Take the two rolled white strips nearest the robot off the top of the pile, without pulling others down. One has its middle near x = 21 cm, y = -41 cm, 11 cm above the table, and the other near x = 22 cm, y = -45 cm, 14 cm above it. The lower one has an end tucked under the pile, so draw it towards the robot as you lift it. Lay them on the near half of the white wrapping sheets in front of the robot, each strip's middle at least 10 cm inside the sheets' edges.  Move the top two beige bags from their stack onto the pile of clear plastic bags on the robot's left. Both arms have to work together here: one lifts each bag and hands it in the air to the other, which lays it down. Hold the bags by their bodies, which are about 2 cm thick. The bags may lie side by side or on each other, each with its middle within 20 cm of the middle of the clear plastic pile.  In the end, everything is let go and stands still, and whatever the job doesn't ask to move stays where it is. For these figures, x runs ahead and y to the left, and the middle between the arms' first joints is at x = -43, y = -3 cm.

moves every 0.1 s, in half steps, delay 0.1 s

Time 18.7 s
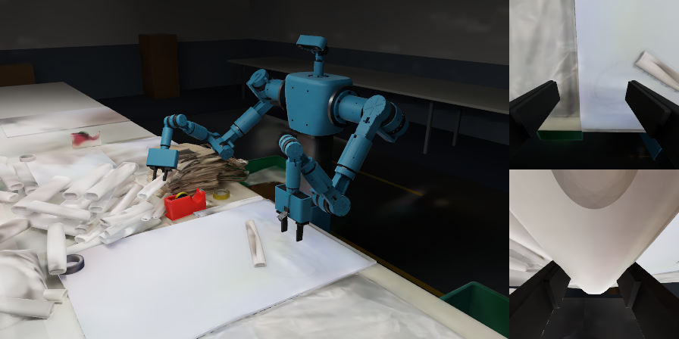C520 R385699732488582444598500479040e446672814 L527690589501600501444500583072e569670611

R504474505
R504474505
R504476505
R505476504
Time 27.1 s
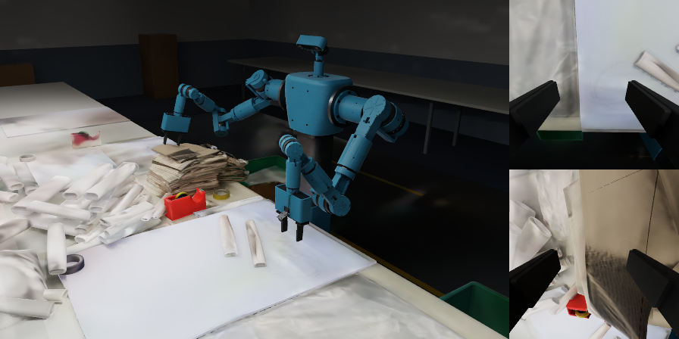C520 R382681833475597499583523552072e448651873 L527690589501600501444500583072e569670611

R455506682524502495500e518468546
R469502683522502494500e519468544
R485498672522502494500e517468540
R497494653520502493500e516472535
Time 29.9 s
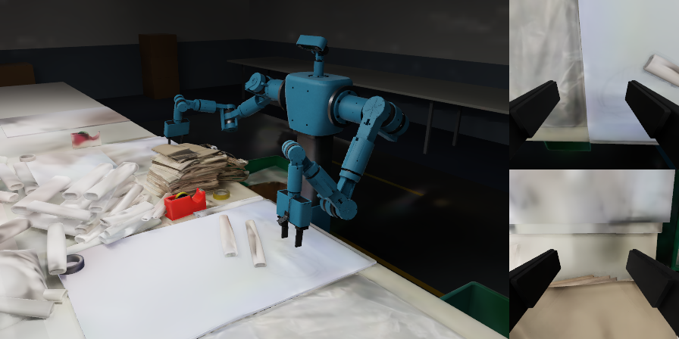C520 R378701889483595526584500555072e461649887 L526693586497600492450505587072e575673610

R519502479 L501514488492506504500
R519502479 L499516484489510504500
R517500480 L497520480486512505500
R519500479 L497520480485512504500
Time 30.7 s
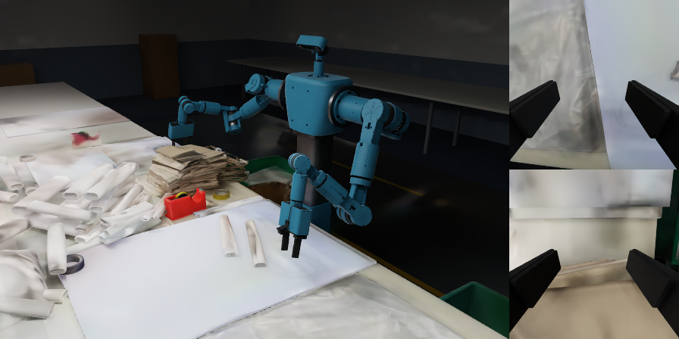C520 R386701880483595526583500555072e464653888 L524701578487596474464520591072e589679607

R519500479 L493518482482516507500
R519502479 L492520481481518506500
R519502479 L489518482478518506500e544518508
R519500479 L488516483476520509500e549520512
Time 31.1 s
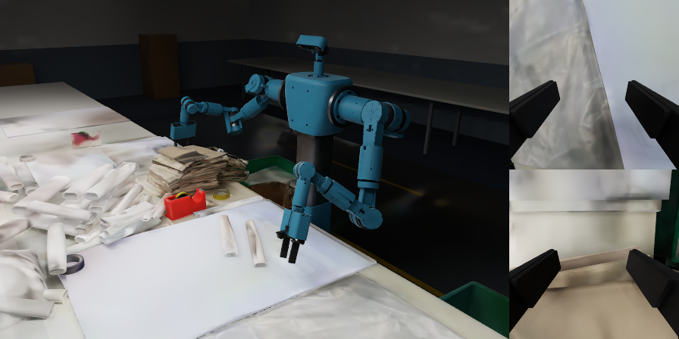C520 R390701876483595526583500555072e466654887 L522705573478590462474532591072e599682606

R519500479 L485516486476522509500
R516494482 L486514489474522508500
R512488484 L483512492473522509500
R507482490 L481510498473522509500
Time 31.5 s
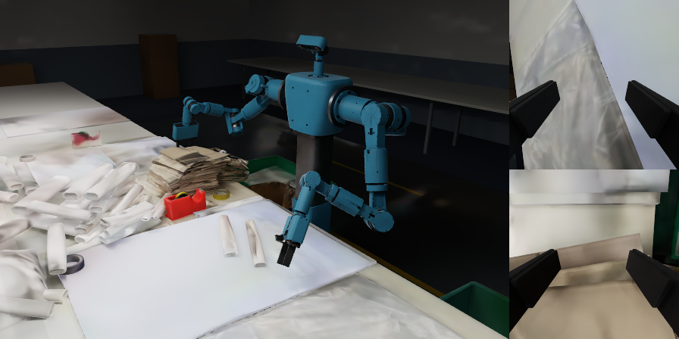C520 R394700872483595526584500555072e466655887 L518707570464579450486548587072e610685607

R502476497 L482508501472524507500
R507482490 L481504506472524507500
R513492482 L482502511473522509500
R517498478 L482502517474522508500
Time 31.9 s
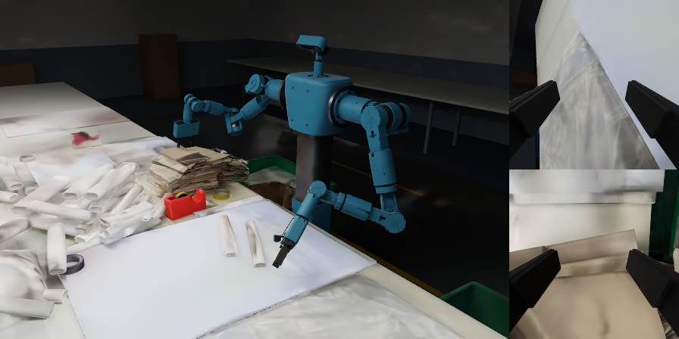C520 R395697870483595526584500555072e465655887 L513707570451566443495563578072e620686608

R517500478 L484504521475522506500
R519500479 L486500522477520507500
R519500479 L487500523480518507500
R517502478 L489500524482516507500
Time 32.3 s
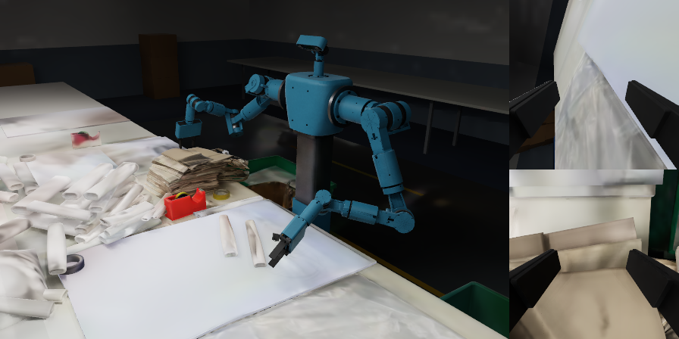C520 R399696866483595526584500555072e466657886 L509706574437551441502577564072e629686610

R517502478 L491500526482516507500
R519500479 L491500526482514507500e525494497
R519500479 L493498525484514505500e521494496
R519500479 L493498525482514504500
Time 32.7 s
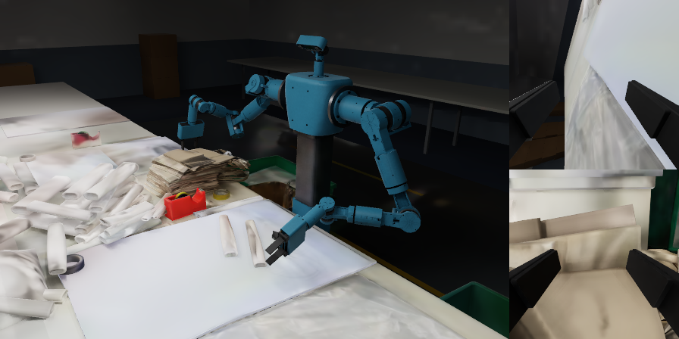C520 R403696861483595526584500555072e466659884 L506706579428539443504585553072e635686611

R517500478 L495500526485512504500
R517502478 L495500526486512505500
R519502479 L495498526486512505500
R519500479 L498500526486510505500
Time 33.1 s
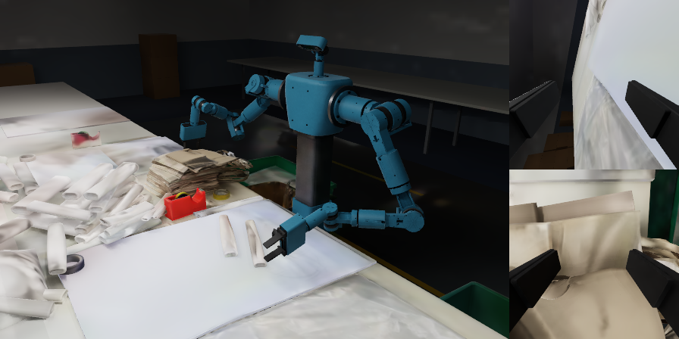C520 R407696856483595526584500555072e466661882 L504705586420529447506591540072e640686613

R517500478 L497500528486510505500
R517500478 L498500526488510503500e509494494
R516500479 L499500524490510503500e507492490
R511500486e500516483 L498500516493506502500
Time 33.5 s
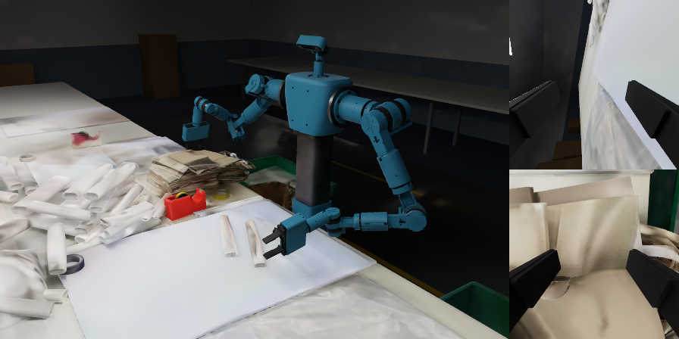C520 R411696852483595526584500555072e466663879 L504704591416521451505595531072e642686614

R507494490e498512483 L499494512492506504500
R508488489 L498488516488508506500
R504478495 L499482512484506508500
R497474500 L500476507484506508500
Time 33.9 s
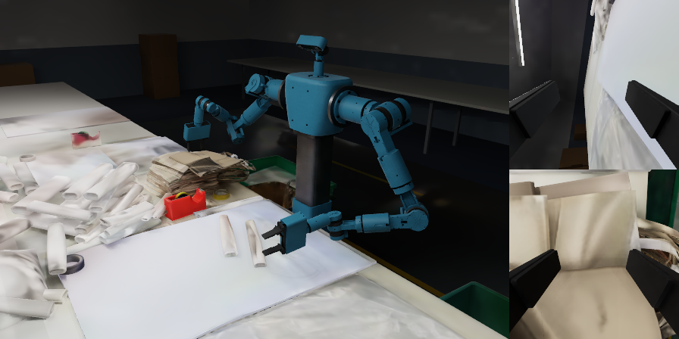C520 R413695850483595526584500555072e465665877 L503702594412514454503597523072e644686614

R495472504 L499474504484506508500
R495472504 L498474503483506510500
R495472504 L498474503483506510500
R495472504 L499474504483506510500
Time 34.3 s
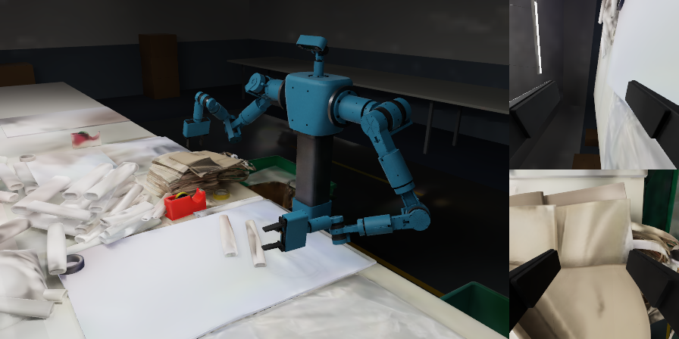C520 R412689851483595526584500555072e462663876 L503697596410502457497599511072e645685613

R496484502 L500484503491502506500
R498494499e497490508
Re498490509 Le497494488
Le497494488
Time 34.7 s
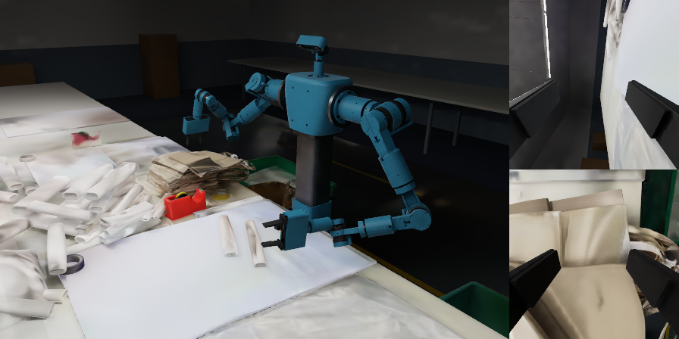C520 R412686851483595526584500555072e460661876 L503694596409497459494600505072e645684611

hold
hold
hold
hold
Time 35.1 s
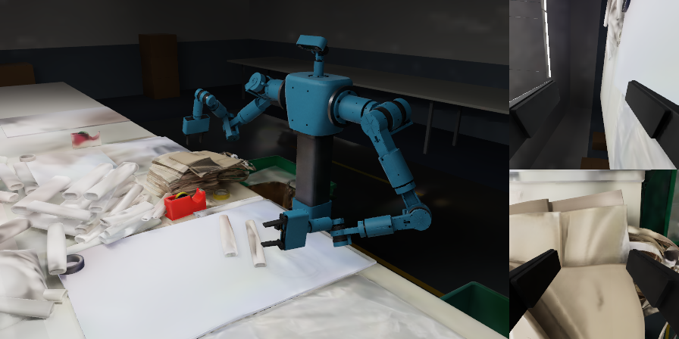C520 R412686851483595526584500555072e460661877 L503694596409496459494600505072e644684610

R500502503502502501500e502500501
R500502510504504501500e503500502
R498504519509504502500e504498505
R498506526514506505500e508498509
R501506536520508507500e512498511
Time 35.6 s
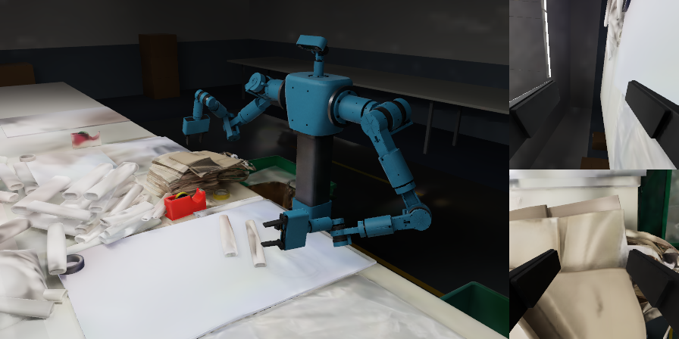C520 R411687854482593531585499553072e460661877 L503694596409496459494600505072e644684610

R500504543522508507500e513496512
R501504548526508509500e514496515
R500500553529508512500e517496518
R501498556533506513500e517494518
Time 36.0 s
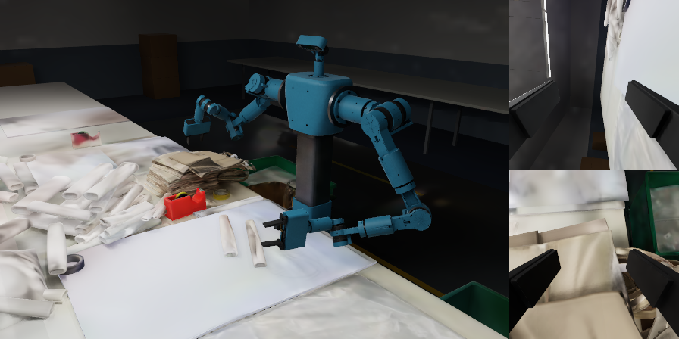C520 R411687863478585548588496547072e463660880 L503694596409496459494600505072e644684610

R502492557536506515500e518494519
R503486555537504518500e520492520
R504482551538500519500e523492523
R505478544537496521500e523490523
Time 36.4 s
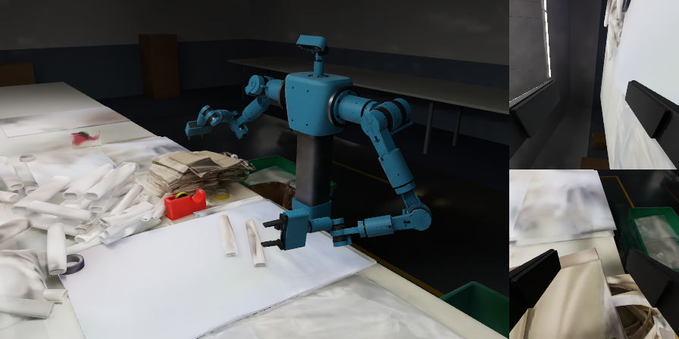C520 R411685873472569567591496542072e466659883 L503694596409496459494600505072e644684610

R505474536539494522500e523490523
R507470530537490523500e521488521
R508466519537486523500e523488523
R511466508536482525500e523488520
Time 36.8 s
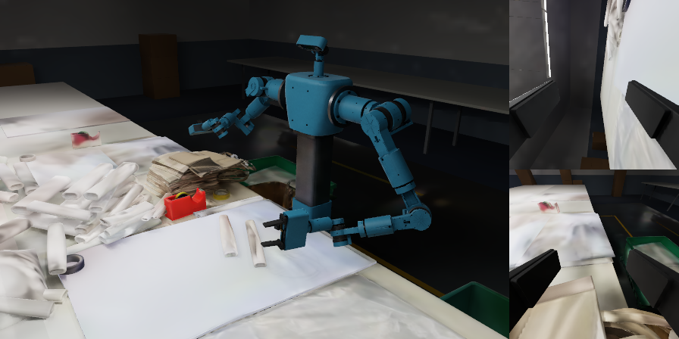C520 R412679882459542581589500545072e471657888 L503694596409496459494600505072e644684610

R512468497532478524500e524486521
R517470488530474523500e523484523
R521472479529470522500e521484521
R526474469524468521500e523484520
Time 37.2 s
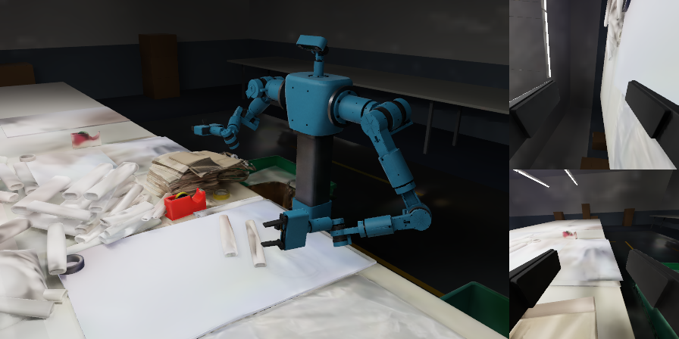C520 R415670880438508578579504562072e476653893 L503694596409496459494600505072e644684610

R531478463520466517500e521484519
R536484459516464515500e521484519
R541488456514462515500e521484519
R547490455510462513500e520484517
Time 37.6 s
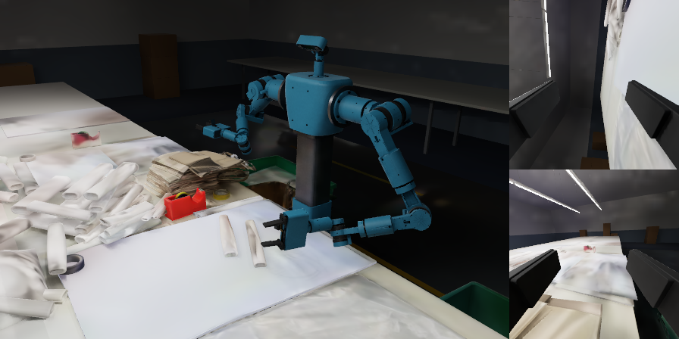C520 R420666873422490562562505578072e481650896 L503694596409496459494600505072e644684610

R551492456508464509500e518484516
R554494455505464506500e516486515
R556494459501466506500e515484514
R555496464500468503500e513486512
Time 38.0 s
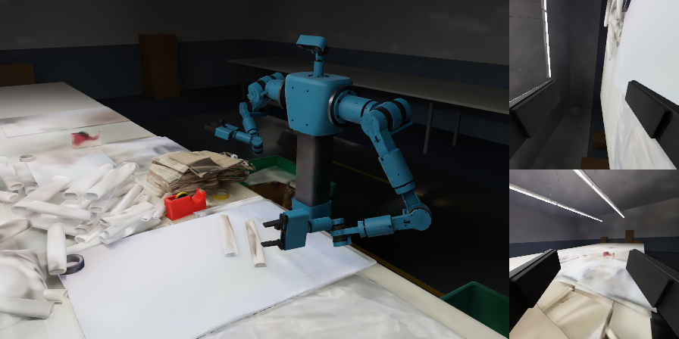C520 R432663862409480535535505594072e485647900 L503694596409496459494600505072e644684610

R551496469499470502500e513486512
R549496475497474500500e513488510
R545496477497478500500e510490507
R539496482496482499500e508492506
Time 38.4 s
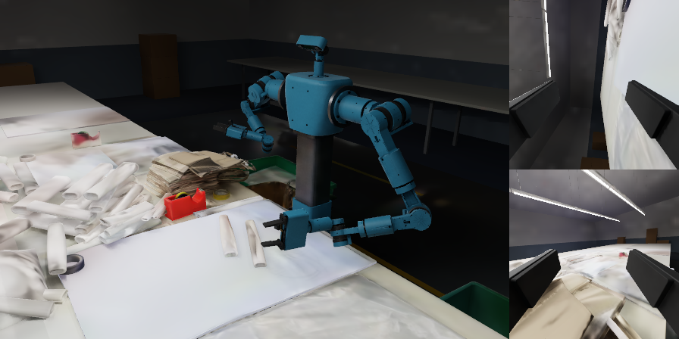C520 R443662856404478516515507599072e487644902 L503694596409496459494600505072e644684610

R531496486497486498500e506492505
R523496490498490499500e504492505
R514498495500494500500e503496502
R504500498e500496503
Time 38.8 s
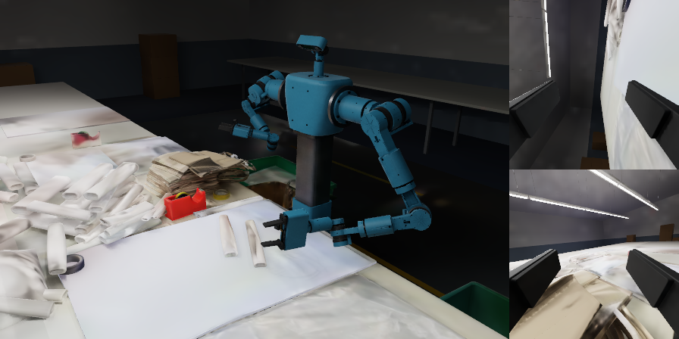C520 R449661853403479507505509599072e489643903 L503694596409496459494600505072e644684610

hold
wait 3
R501504498496498499500e503502500
R509514492488498499500e514516495
R520528483477498500500e530534490
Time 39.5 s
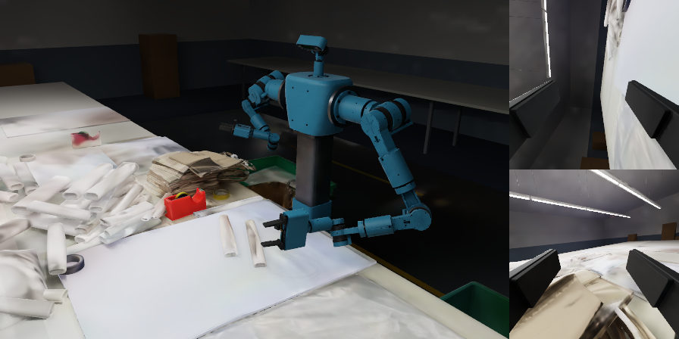C520 R449661853402479506504510599072e489643903 L503694596409496459494600505072e644684610

R531540473466496499500e545550484
R538548463458496499500e557558478
R544554455451496498500e569566469
R551558449446496499500e580570460
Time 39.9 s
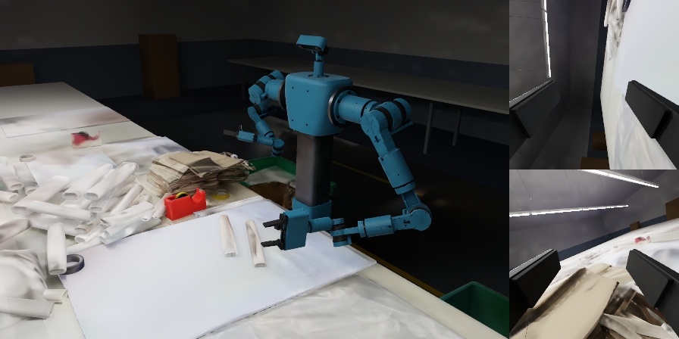C520 R456671846402481508500537593072e500654899 L503694596409496459494600505072e644684610

R557560441443496499500e590570450
R561558433440498500500e597568441
R562554429438500498500e602562432
R561550426438500498500e603554427
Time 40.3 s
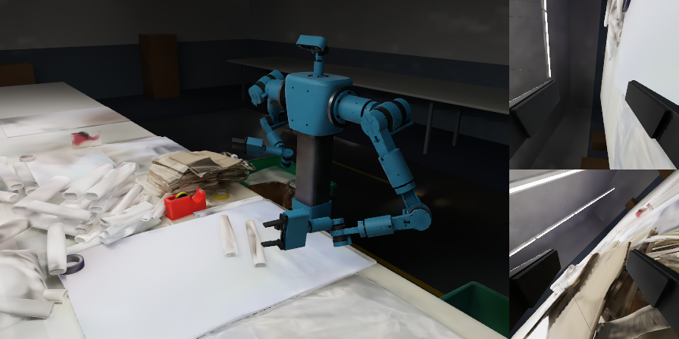C520 R466681835402485511498570572072e516667890 L503694596409496459494600505072e644684610

R561544423441502498500e601544423
R556538422446504499500e596536420
R552534424450504500500e590526420
R548528431456504499500e578516426
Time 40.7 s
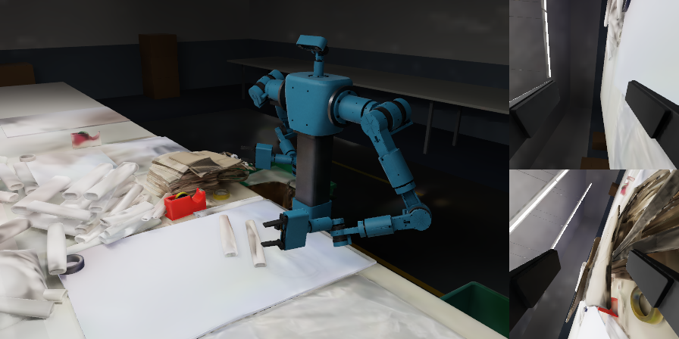C520 R480692816402492517498595530072e538677873 L503694596409496459494600505072e644684610

R539520439462504497500e567510435
R531514449470504497500e554504445
R523510463477502497500e539502459
R514506478486502499500e523500477
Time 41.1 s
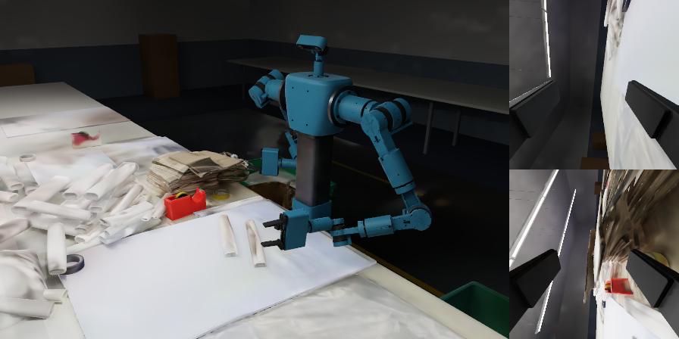C520 R487696804402499521499600504072e551679860 L503694596409496459494600505072e644684610

R505502494e508500489
hold
hold
hold
